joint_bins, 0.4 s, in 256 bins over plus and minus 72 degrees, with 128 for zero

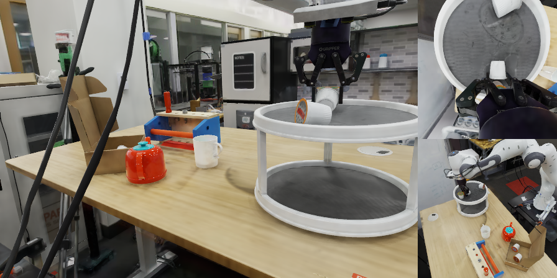R joints -9 36 -24 -78 12 108 -42, 624 -328 199, -8 -1 -100, -12 99 0, 50. Camera -15 -446 288, 80 54 -26, 54 -84 -6

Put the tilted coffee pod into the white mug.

128 128 128 127 128 129 128 28
